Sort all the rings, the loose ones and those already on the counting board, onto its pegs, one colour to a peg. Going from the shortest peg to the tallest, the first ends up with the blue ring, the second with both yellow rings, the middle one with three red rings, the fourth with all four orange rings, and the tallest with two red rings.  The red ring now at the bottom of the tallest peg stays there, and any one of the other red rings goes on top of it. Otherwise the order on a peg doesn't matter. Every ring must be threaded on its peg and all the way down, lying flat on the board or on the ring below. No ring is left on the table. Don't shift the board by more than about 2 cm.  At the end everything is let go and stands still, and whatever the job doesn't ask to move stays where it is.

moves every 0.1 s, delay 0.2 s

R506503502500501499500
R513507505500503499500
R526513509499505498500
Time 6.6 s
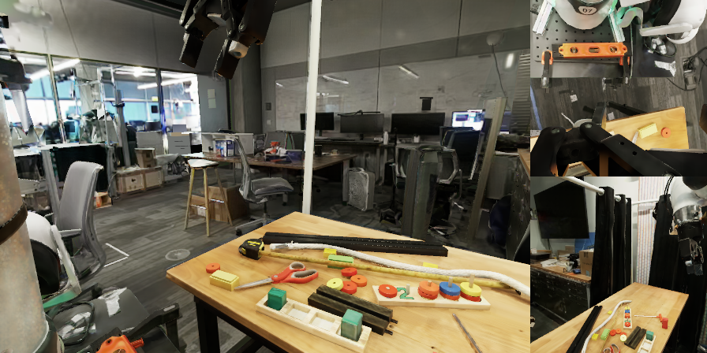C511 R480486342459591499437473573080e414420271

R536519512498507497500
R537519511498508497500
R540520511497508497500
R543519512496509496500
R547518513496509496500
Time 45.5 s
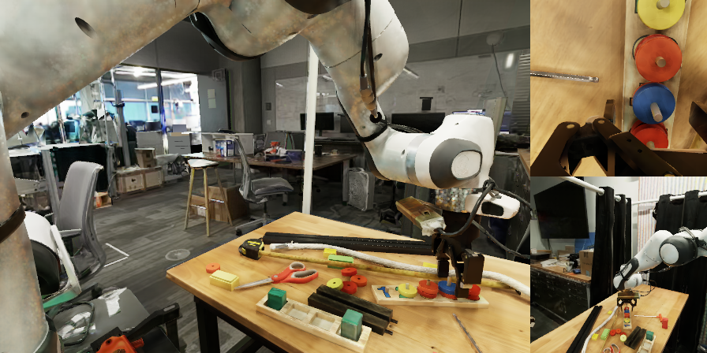C511 R593587385499600499509501600065e500462341

hold
R501502502
R502502502
R502502502
R503502502
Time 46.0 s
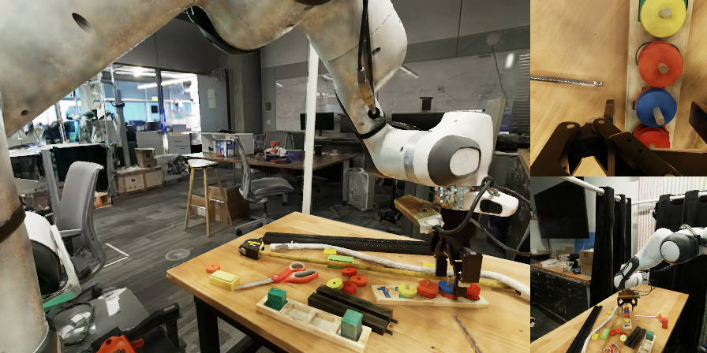C511 R592587385499600499509501600065e500460341

R503502502
R503502502
R503502502
R503502501
R503502501
R503502501
R503502501
R502502500
R502501501
R502501501
R502500501
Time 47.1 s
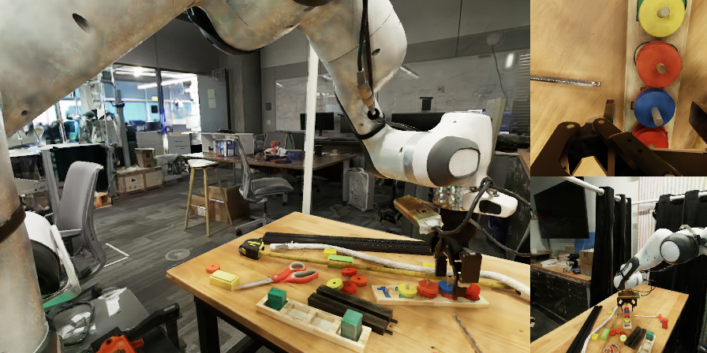C511 R592587385499600499509501600065e500460341

hold
hold
hold
hold
hold
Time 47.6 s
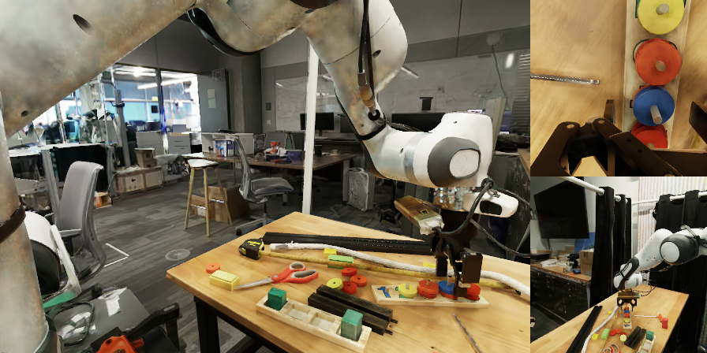C511 R593587385500600500509500600065e500461341

R499500501500500500494
R499500502500500500494
R499500501500500500488
R499500501500500500492
R500500500500500500495
hold
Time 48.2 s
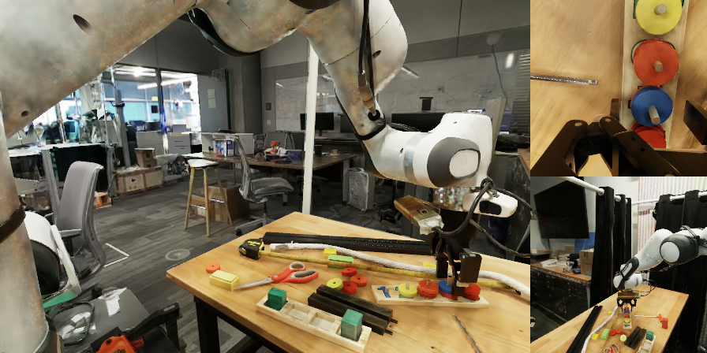C511 R592587386500600500509500600051e500461341

hold
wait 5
R500500500500500500460
R500500500500500500460
R500500500500500500460
R500500500500500500460
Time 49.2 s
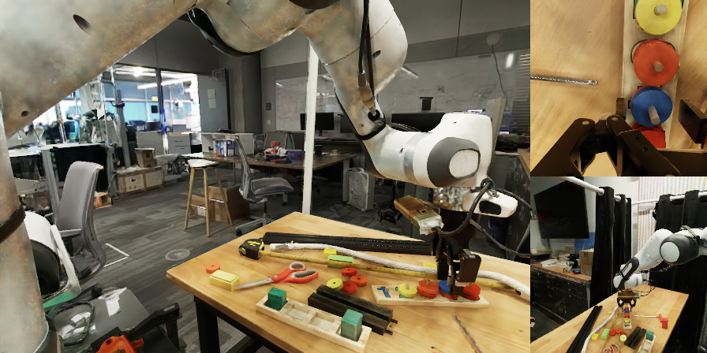C511 R592587386500600500509500600037e500461341

R500500500500500500464
R500500500500500500464
R500500500500500500464
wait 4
R498496498
R496492496
R496486495
R496480495
R495475495
R493472494
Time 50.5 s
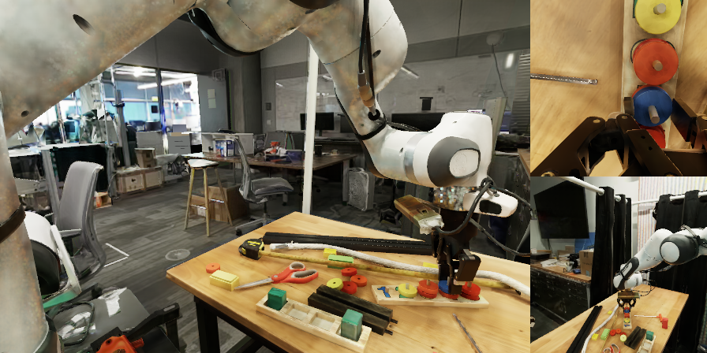C511 R593585386500600500509500600035e500460341

R490472493
R488472492
R488472491
R487473491
R482474492500500500490
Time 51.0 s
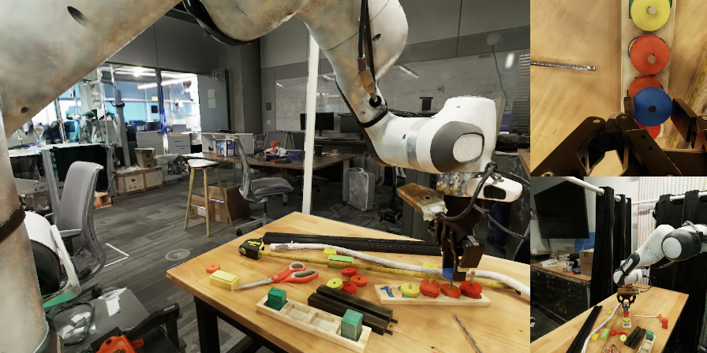C511 R595579387501600501509498600035e498456340

R476476493501500498490
R462484495503500496490
R450490497504500493490
R444495497505500493490
R438498497506500493490
